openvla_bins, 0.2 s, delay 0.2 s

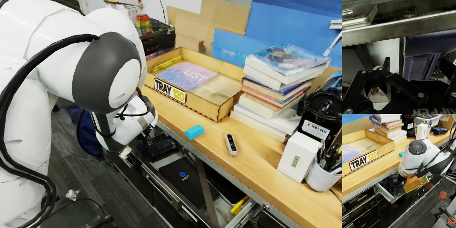R -73 141 944, 31 65 69, -50 -50 70, 84. Camera 573, 0 -80 -60

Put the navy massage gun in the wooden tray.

128 127 127 128 128 128 135
